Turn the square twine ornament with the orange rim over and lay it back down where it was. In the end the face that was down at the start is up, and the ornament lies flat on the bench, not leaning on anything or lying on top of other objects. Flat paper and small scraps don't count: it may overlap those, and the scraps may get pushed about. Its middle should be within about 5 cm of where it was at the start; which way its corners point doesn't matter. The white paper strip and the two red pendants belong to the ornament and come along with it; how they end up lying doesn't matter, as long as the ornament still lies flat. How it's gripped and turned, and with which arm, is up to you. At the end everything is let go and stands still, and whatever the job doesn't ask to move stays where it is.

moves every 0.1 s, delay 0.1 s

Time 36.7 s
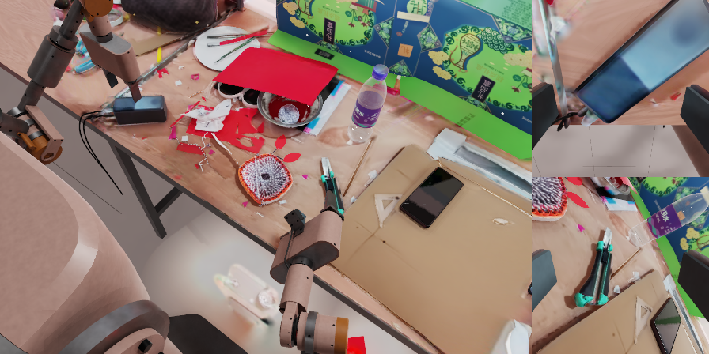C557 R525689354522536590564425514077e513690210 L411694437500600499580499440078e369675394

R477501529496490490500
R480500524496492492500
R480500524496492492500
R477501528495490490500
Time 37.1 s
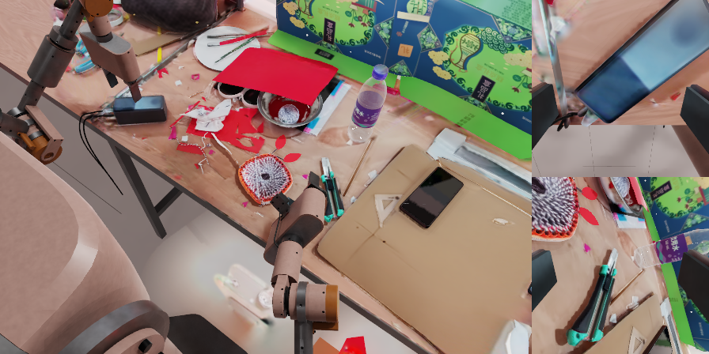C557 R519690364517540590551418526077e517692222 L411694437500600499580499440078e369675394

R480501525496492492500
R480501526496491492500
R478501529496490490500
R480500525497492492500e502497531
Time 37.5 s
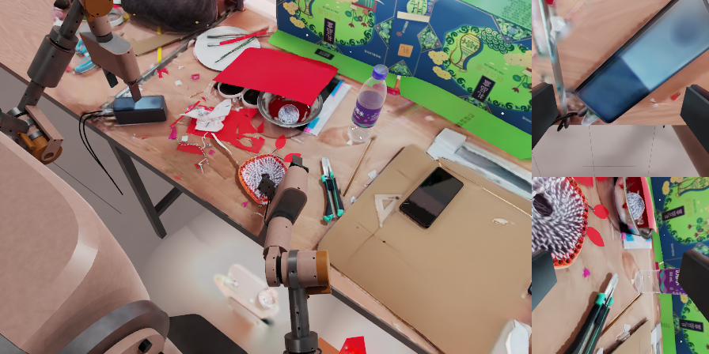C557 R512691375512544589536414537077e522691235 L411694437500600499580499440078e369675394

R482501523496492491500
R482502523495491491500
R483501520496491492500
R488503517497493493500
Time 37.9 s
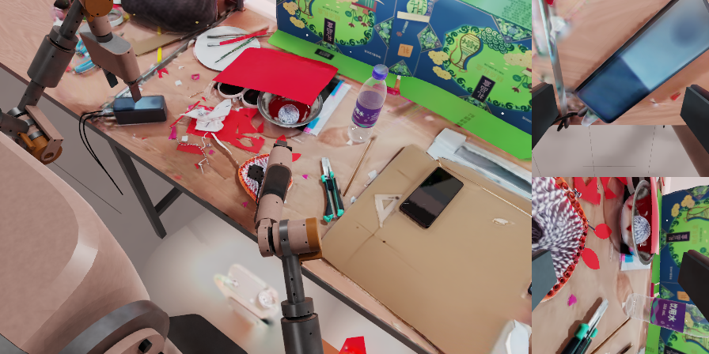C557 R506692385508548587519414546077e524689248 L411694437500600499580499440078e369675394

R492505513498495495500
R493505510498496496500
R493504508499496497500
R493502507499496498500
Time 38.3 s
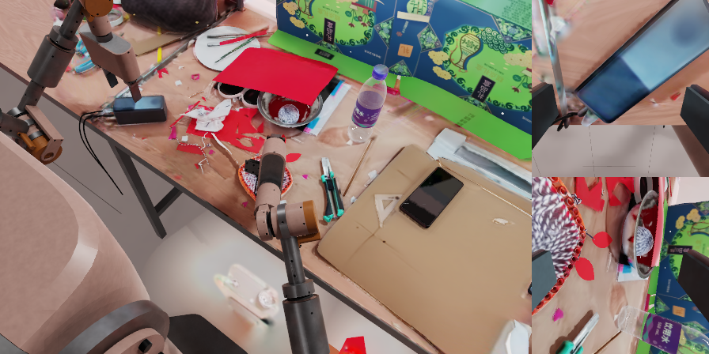C557 R505695390506551586510414550077e527687254 L411694437500600499580499440078e369675394

R494503507499497498500
R495502507499497497500
R494503506499497497500
R494502505499498498500
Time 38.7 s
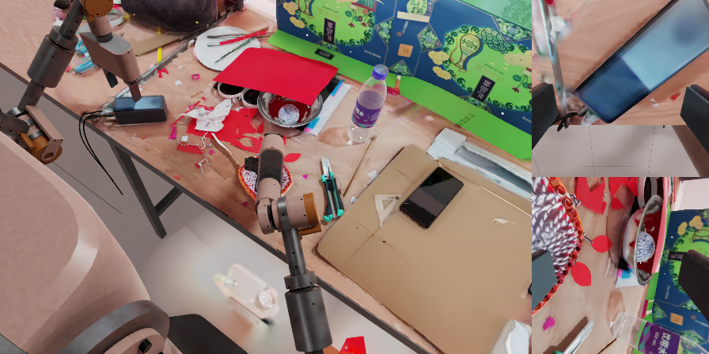C557 R504696393505552585505415552077e528686257 L411694437500600499580499440078e369675394

R494500502
R495499500
R495500500
R495499500
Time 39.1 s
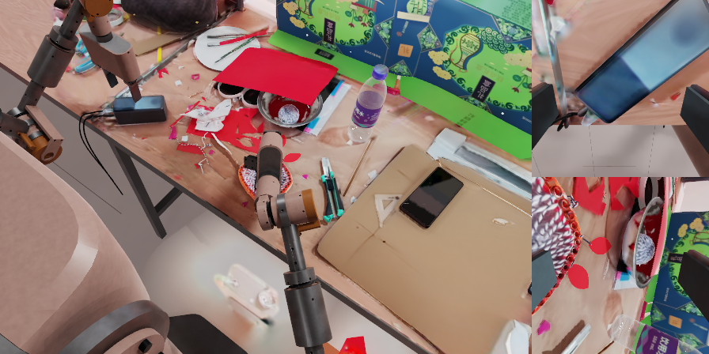C557 R504696394505553585504415553077e529685259 L411694437500600499580499440078e369675394

R495499500
R496500500
R498500499
hold
hold
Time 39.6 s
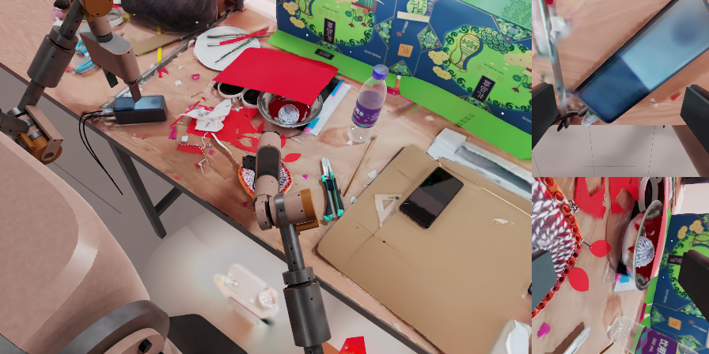C557 R503696394504553585503415553077e528686259 L411694437500600499580499440078e369675394

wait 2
R499503500
R499506499
R499506499
R499506499
R498507499
R499506499
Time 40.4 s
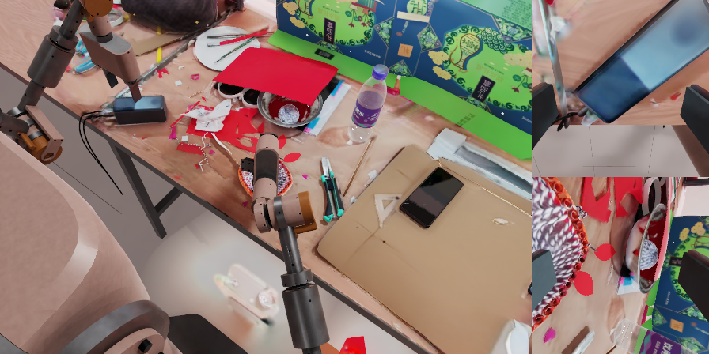C557 R502698394504553585503415553077e528686258 L411694437500600499580499440078e369675394

R499506499
R499507499
R499506499
R499506500
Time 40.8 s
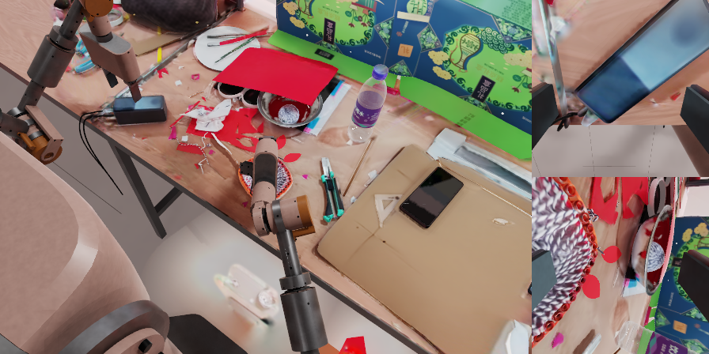C557 R502701393504553585503415553077e527686257 L411694437500600499580499440078e369675394

R500507500
R500506500
R500500500
R500500500
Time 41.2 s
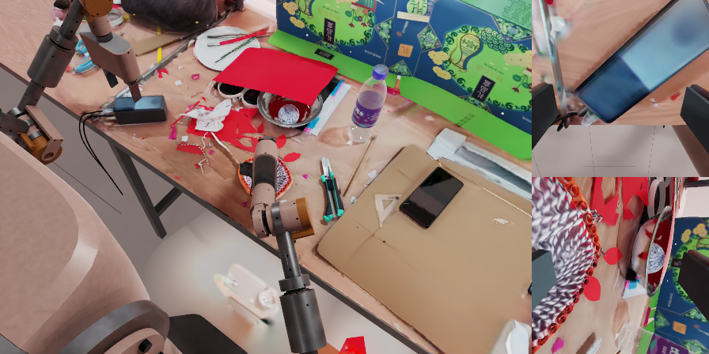C557 R501702394504552586503414551077e527687256 L411694437500600499580499440078e369675394

hold
R500500499
R500500499
hold
R501501499
R501502498
R502502486
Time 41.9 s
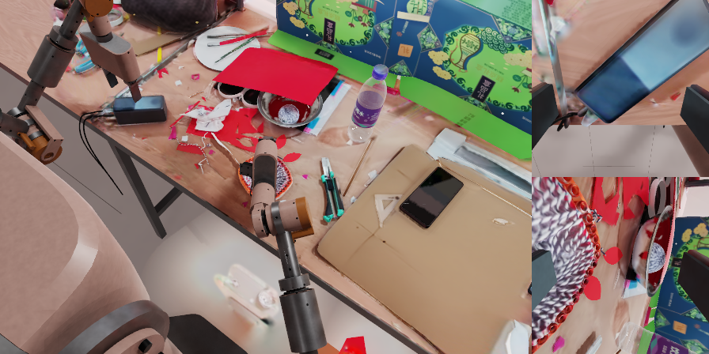C557 R501702393504552585503414552077e527687255 L411694437500600499580499440078e369675394

R503501474
R503501467
R504502464
R502502464
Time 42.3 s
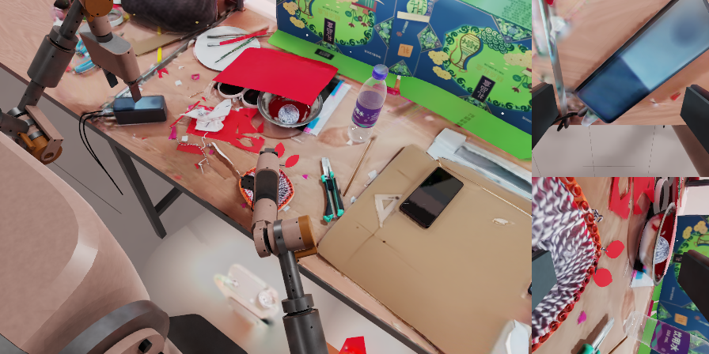C557 R502702383504551586503414551077e529688247 L411694437500600499580499440078e369675394

R500502463
R495502463
R491502466
R489502473
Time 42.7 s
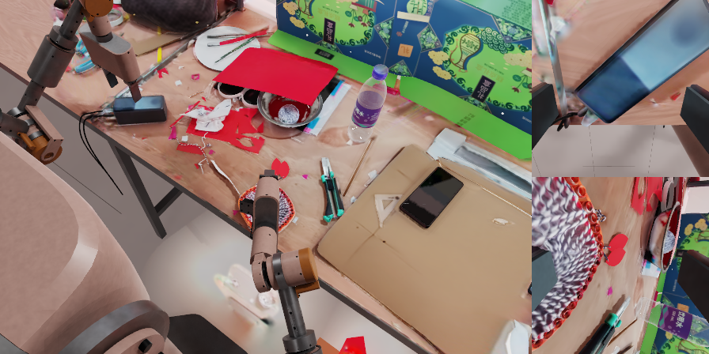C557 R502702369504551586503414551077e529690234 L411694437500600499580499440078e369675394

R488501480
R492495489
R497489496
R500484500
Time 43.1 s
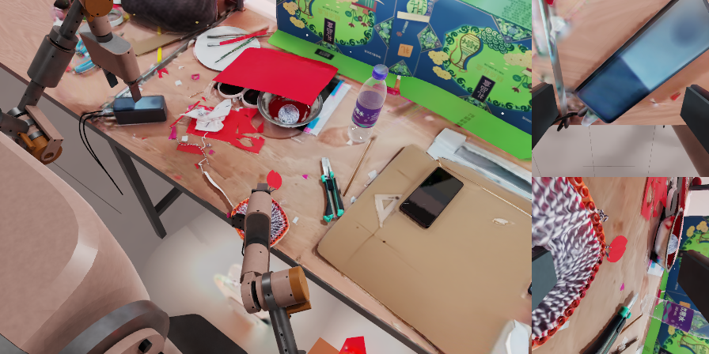C557 R498702361504553585503415553077e527690228 L411694437500600499580499440078e369675394

R500482500
R497487487505500500500e494501480
R494493473508500500500e492499456
R493499465508500500500
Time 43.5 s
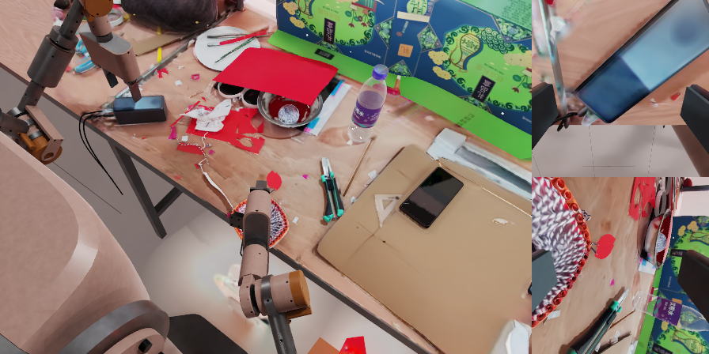C557 R498696358504549587503413549077e527690224 L411694437500600499580499440078e369675394

R493498464508499499500
R493499463508499499500
R493500463507500499500e485485441
R495499478504500500500e485491463
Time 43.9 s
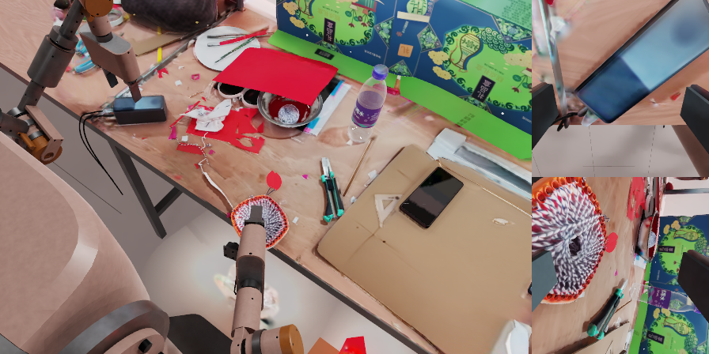C557 R495696343504539592502408539077e524687202 L411694437500600499580499440078e369675394

R496504477505500500500
R496507471509500500500
R495520478507499499500
R497528491504499499500
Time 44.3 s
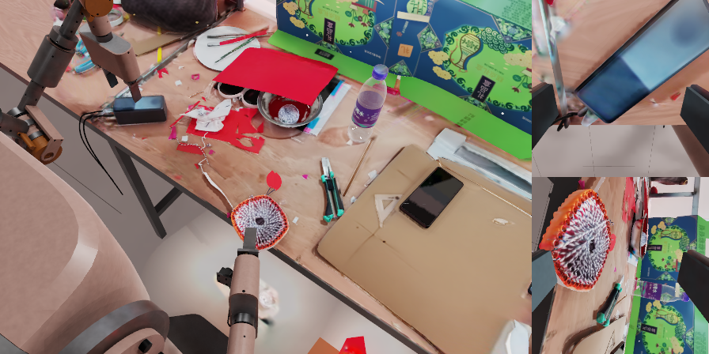C557 R492697333504529596502404529077e517681185 L411694437500600499580499440078e369675394

R500525497e474496489
R500513499501500500500e481497494
R501510500502501501500
R500511500
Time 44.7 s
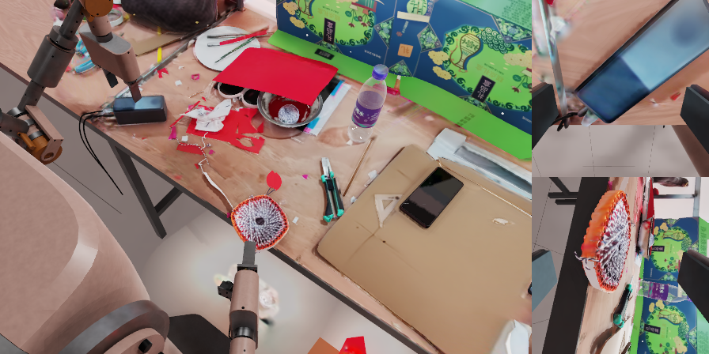C557 R492706332504526596501404526077e509679180 L411694437500600499580499440078e369675394

R499511500502500500500
R500508500
R500507500
R500506500
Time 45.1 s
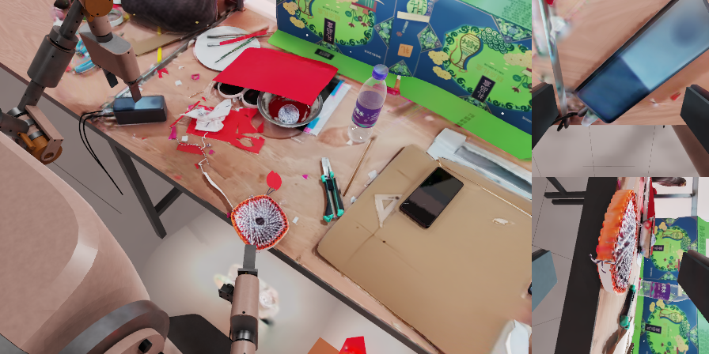C557 R492710332504524597501403524077e504678179 L411694437500600499580499440078e369675394

R500506501502500500500
R500507501
R500505500
hold
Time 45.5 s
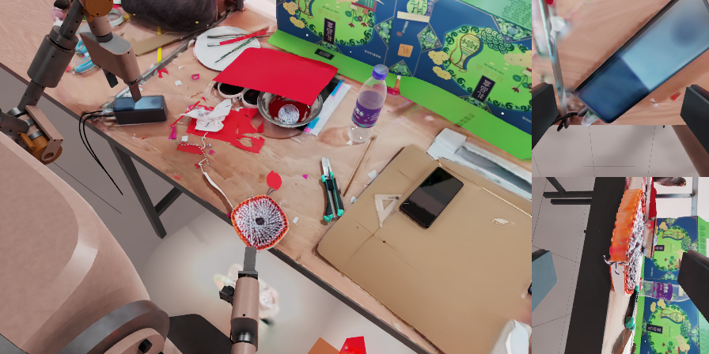C557 R492713332504523597501403523077e501679179 L411694437500600499580499440078e369675394

hold
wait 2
R501499510
R502499520
R502498523
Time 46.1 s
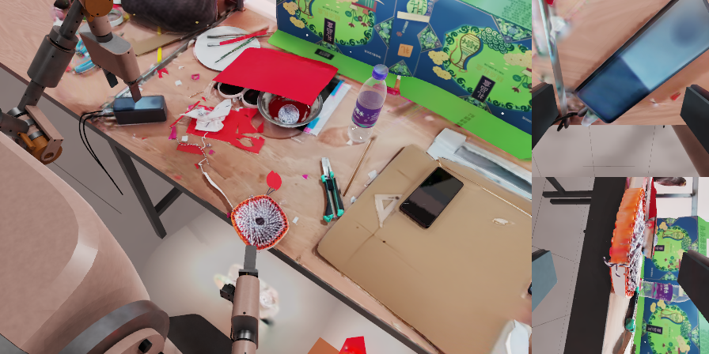C557 R493713334504523597501403522077e501680181 L411694437500600499580499440078e369675394

R500498521
R501499518
R501499516
R501499514
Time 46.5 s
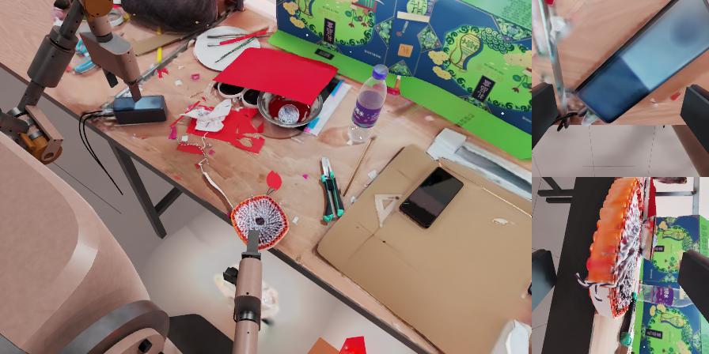C557 R494713343505522597501403522077e505684189 L411694437500600499580499440078e369675394

R500499513
R500496508501499499477
R500492503501499499477
R499491500500500500473
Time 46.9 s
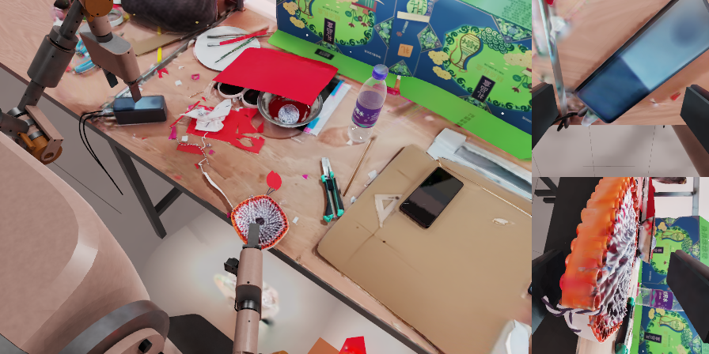C557 R494712347504522597501402522060e507686193 L411694437500600499580499440078e369675394

R499491500500500500478
R499494500500500500460
R500498500500500500462
R500499500500500500481
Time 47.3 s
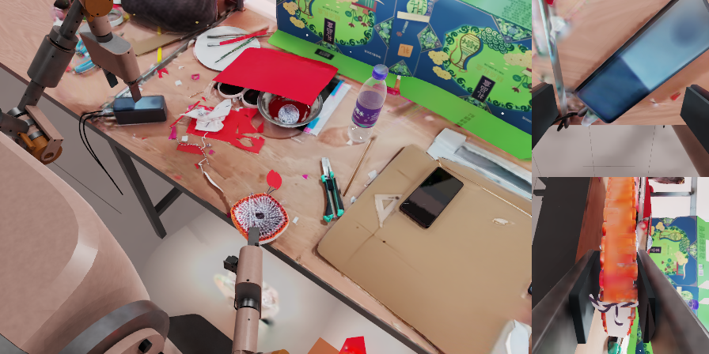C557 R494709347505522597501402522019e508686193 L411694437500600499580499440078e369675394

R500499500500500500483
R500500500500500500483
R500500500500500500483
R500490501498500500490
R500480501497500500490
R500474507498501505490
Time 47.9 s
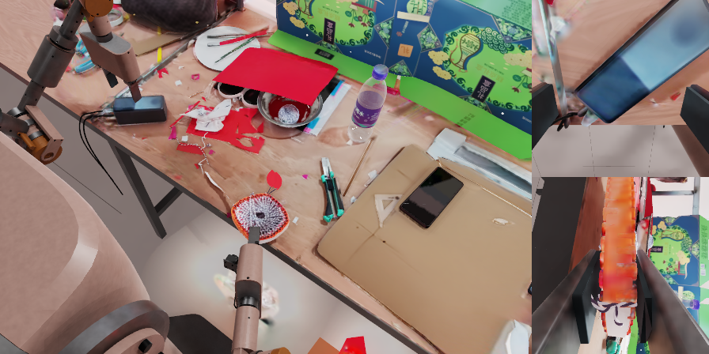C557 R494707347505524597501403524017e511686195 L411694437500600499580499440078e369675394

R500476513497502510490
R502477518497503513490
R502475521498504514490
R502476521498505514490
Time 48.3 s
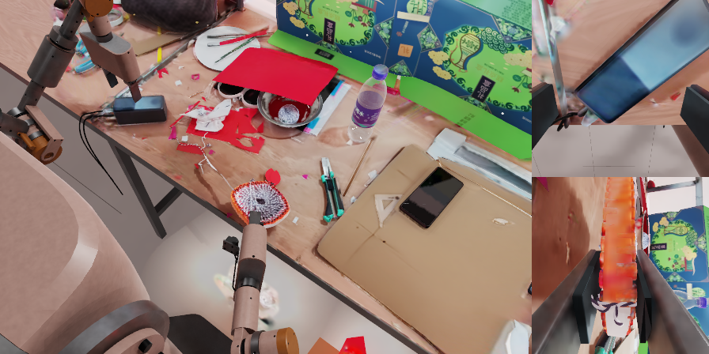C557 R494698352504530595516406529017e516689203 L411694437500600499580499440078e369675394

R502476521498505515490
R501485514500502509490
R501495504
hold
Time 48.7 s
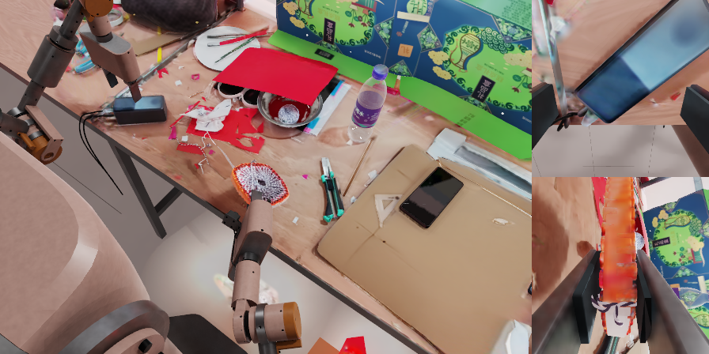C557 R495690359504532595532410529017e514691212 L411694437500600499580499440078e369675394

Re495500500
Re495501500
hold
hold
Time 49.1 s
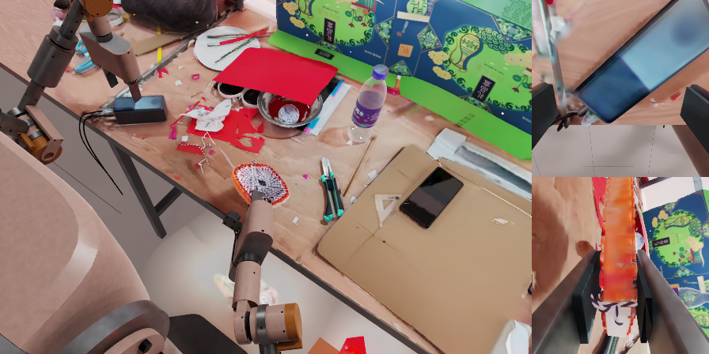C557 R495690358504532595532410529018e514691212 L411694437500600499580499440078e369675394

hold
hold
R500500501501508522490
R500500501502515544490
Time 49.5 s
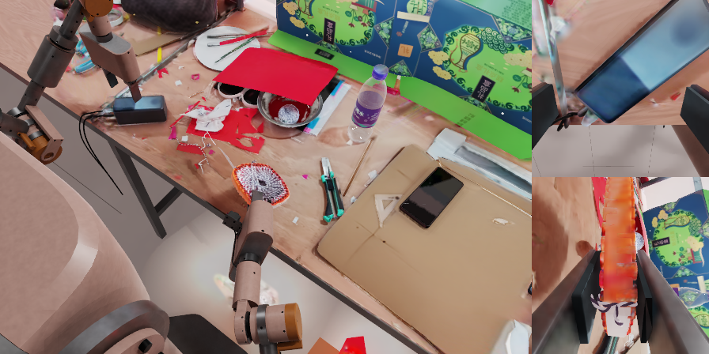C557 R495690359504532595538412528017e511691211 L411694437500600499580499440078e369675394

R500501500502518551490
R501501499502518552490
R501501499502518552490
R501501499502518552490
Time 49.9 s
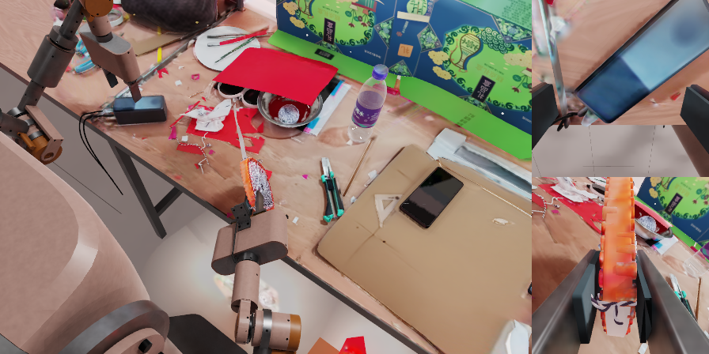C557 R494690359504531595592462508017e491689209 L411694437500600499580499440078e369675394

R501500500502517552490
R501500500502517551490
R501500500502518552490
R500501500502518551490e461484509
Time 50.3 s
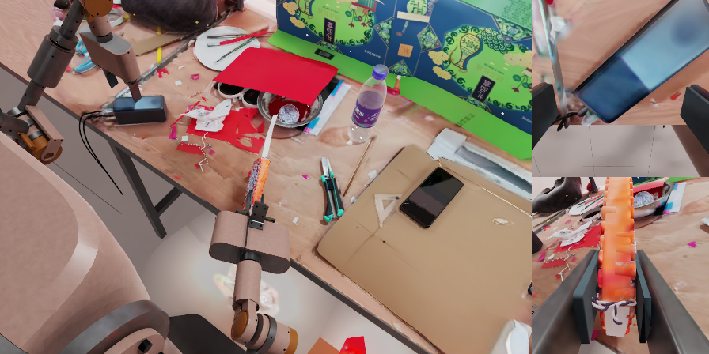C557 R494690359504531595591538483017e470684210 L411694437500600499580499440078e369675394

R501501500502518551490e468485509
R500501499502517550490
R505504513499513536490
R510508526496509521490e508509533
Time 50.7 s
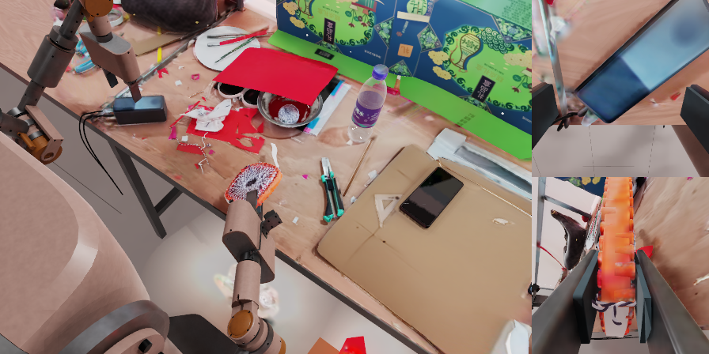C557 R494691359505533594535588468017e456678216 L411694437500600499580499440078e369675394

R513508533496507515490e526519534
R512507532496505513490
R507504520498503508490
R506506515498503506490e516508514
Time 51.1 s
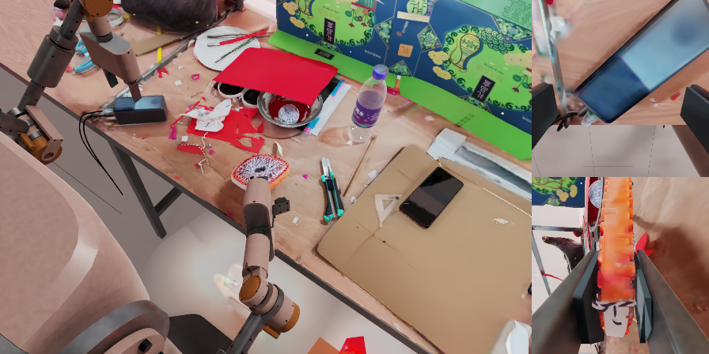C557 R499694371505540592509591460017e461682229 L411694437500600499580499440078e369675394

R506510516497504509490e518509516
R506509515498502506490
R504509510499501503490
R501510505
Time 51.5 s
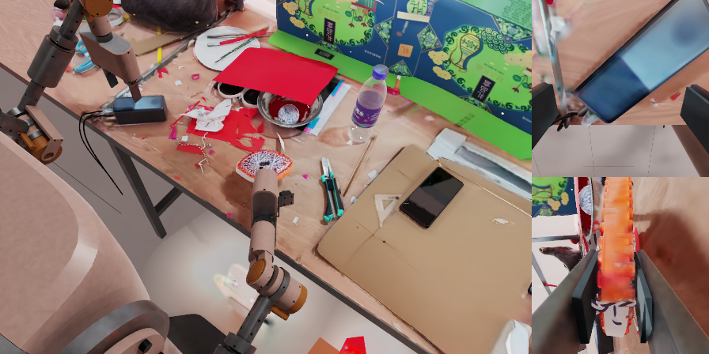C557 R501698376505543590498590457018e466685234 L411694437500600499580499440078e369675394

R501510502e527512493
R501508502e533514491
R501508502500499497490
R501508502
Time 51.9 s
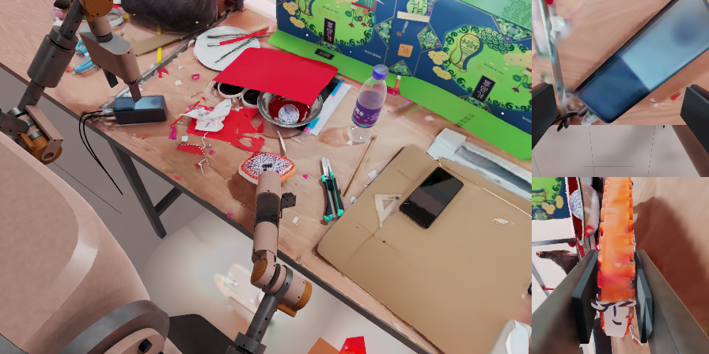C557 R502702378506543590497590457018e474688233 L411694437500600499580499440078e369675394

R500507502e522507496
R501506501e527508495
R501504500
hold
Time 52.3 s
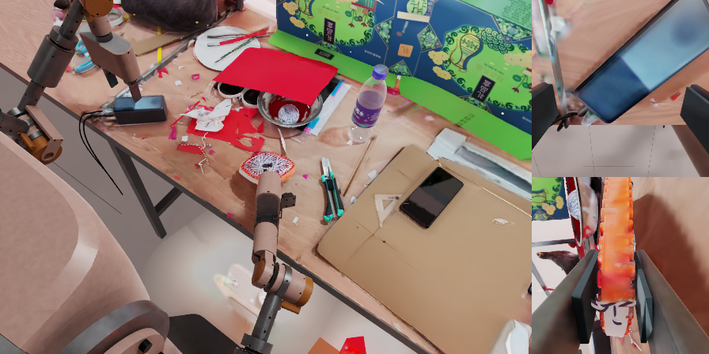C557 R503703379506542590496591458018e480690232 L411694437500600499580499440078e369675394

hold
hold
R499501500500499500540
R500500500500499500540
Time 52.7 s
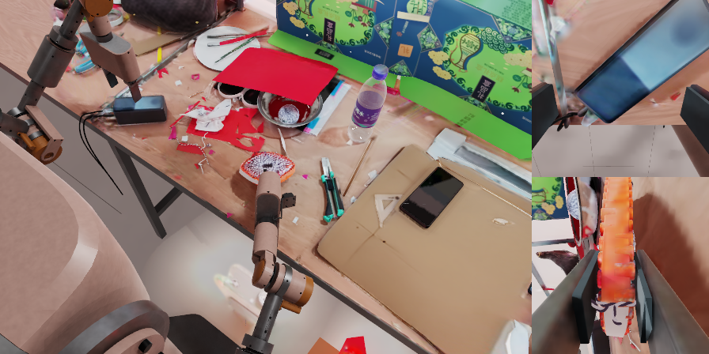C557 R503704379506542590497591458024e481690232 L411694437500600499580499440078e369675394

R500500500500500500540
R499499500500500500523
R500500500500500500511
hold
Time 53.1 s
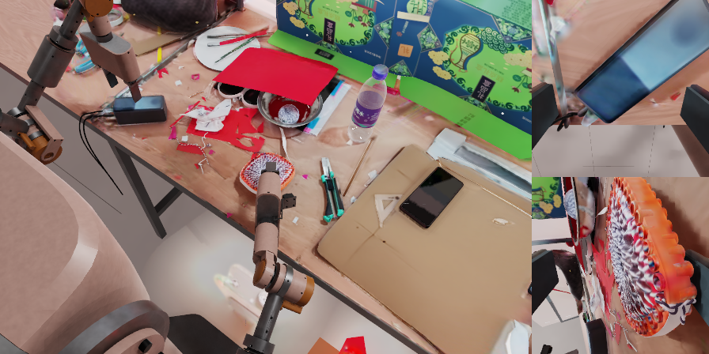C557 R503704378506543590498590457076e482690232 L411694437500600499580499440078e369675394

hold
hold
hold
R500501495
R499502490
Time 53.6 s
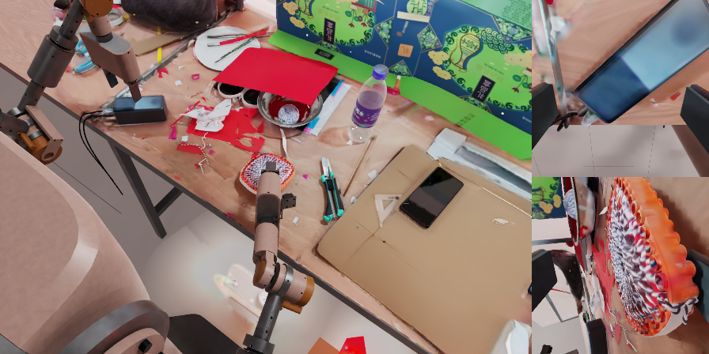C557 R503704378506543590498590457077e482690231 L411694437500600499580499440078e369675394

R499503486
R499502484e516503480
R499501480e518503477
R499500476
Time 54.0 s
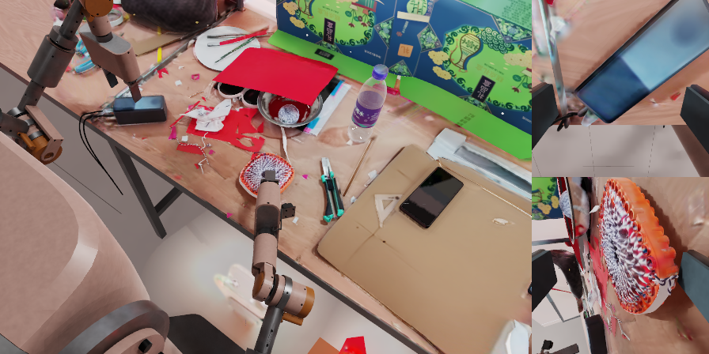C557 R502705372505543590496590457077e484691225 L411694437500600499580499440078e369675394

R499493475
R498485474
R499478475
R499475474e501497481
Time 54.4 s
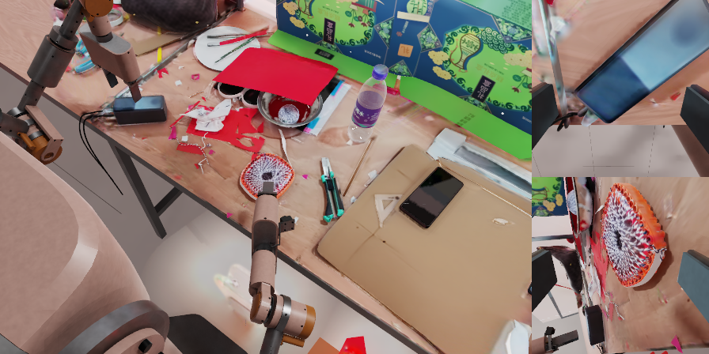C557 R501701362505543590498590457077e485690216 L411694437500600499580499440078e369675394

R499472473e501496481
R498470472
R499482483
R501495495
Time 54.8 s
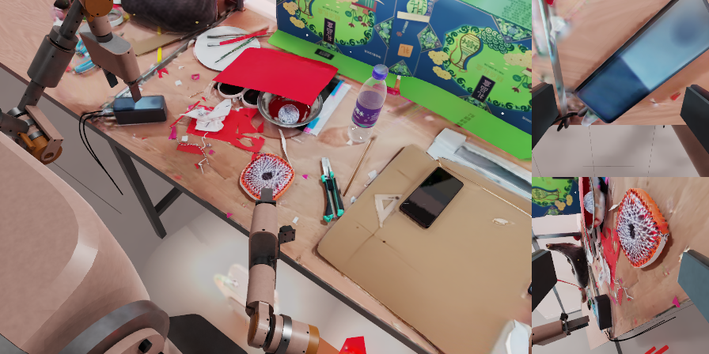C557 R500689352505543590498591458077e485689209 L411694437500600499580499440078e369675394

hold
hold
hold
hold
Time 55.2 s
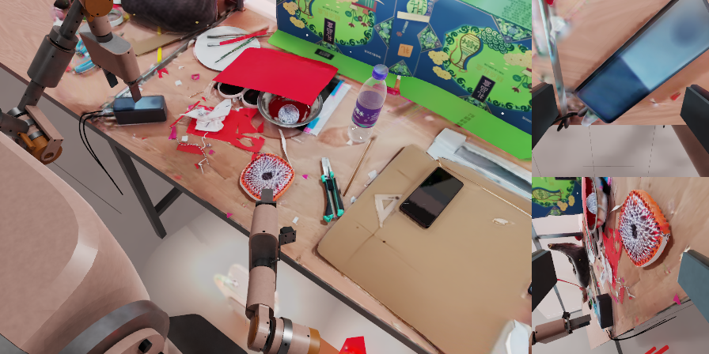C557 R501689351505542590498591458077e485688208 L411694437500600499580499440078e369675394

hold
hold
hold
hold
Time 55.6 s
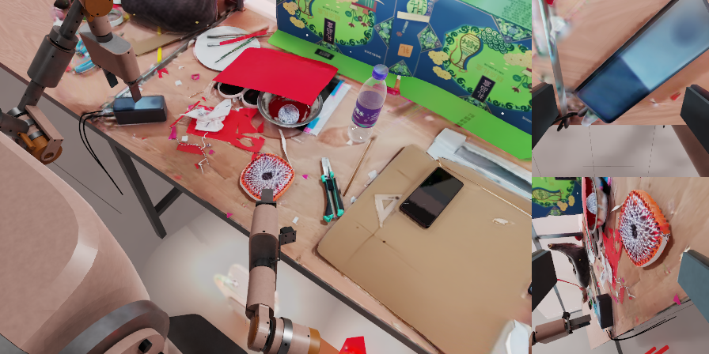C557 R501689351505542590498591458077e485688208 L411694437500600499580499440078e369675394

hold
hold
hold
hold
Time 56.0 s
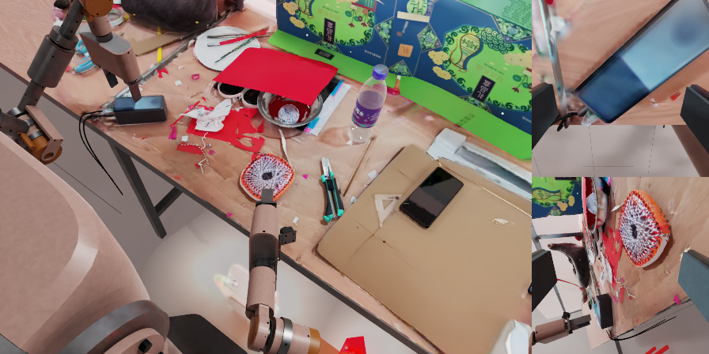C557 R501689351505542590498591458077e485688208 L411694437500600499580499440078e369675394

hold
hold
hold
hold
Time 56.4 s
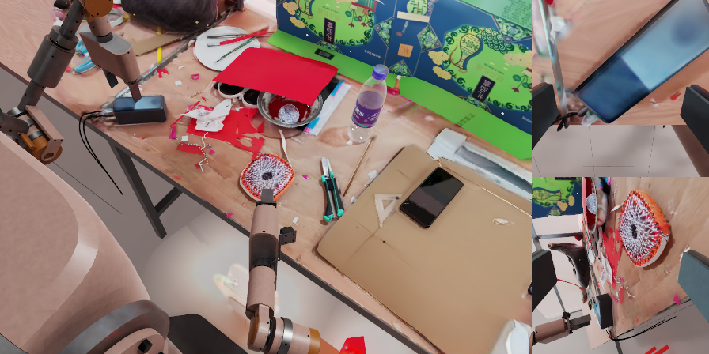C557 R501689351505542590498591458077e485688208 L411694437500600499580499440078e369675394

done
